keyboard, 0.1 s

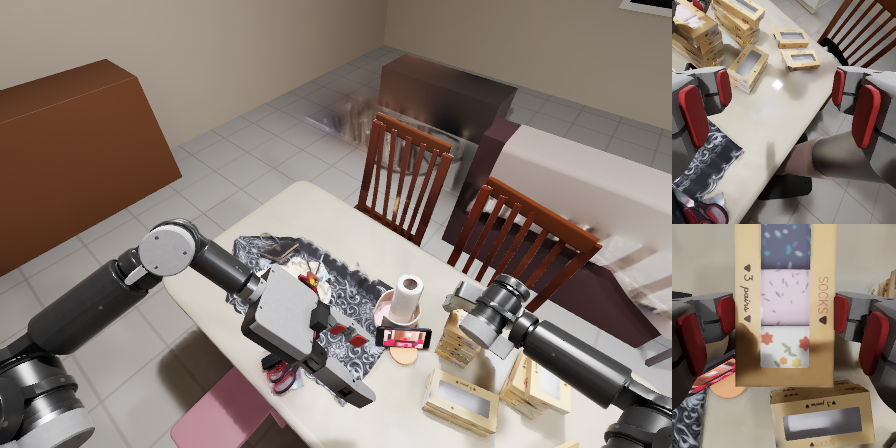R 396 882 425, 20 93 32, 84 1 -54, 90. L 58 652 205, 71 66 -25, -6 -29 -95, 106. Base. Camera 1048, 0 75 66, 100 0 0

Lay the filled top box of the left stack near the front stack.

R> d1 r6 s2 x1
